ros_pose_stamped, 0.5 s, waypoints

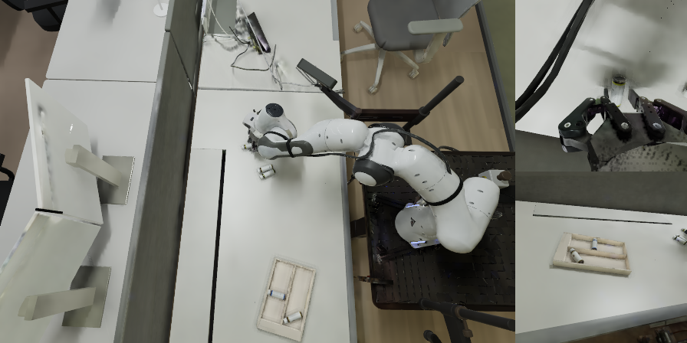R 688 -399 23, 27 2 -96, -26 97 -5, 44. Camera 649 151 1325, 0 -30 -95, -100 -1 0
pose: {position: {x: 0.6877, y: -0.3987, z: 0.0226}, orientation: {x: -0.132, y: 0.982, z: -0.008, w: 0.138}}
gripper: {position: 0.0443}

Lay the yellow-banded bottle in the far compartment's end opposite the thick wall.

pose: {position: {x: 0.6914, y: -0.3994, z: 0.0209}, orientation: {x: -0.131, y: 0.981, z: -0.008, w: 0.141}}
gripper: {position: 0.0441}
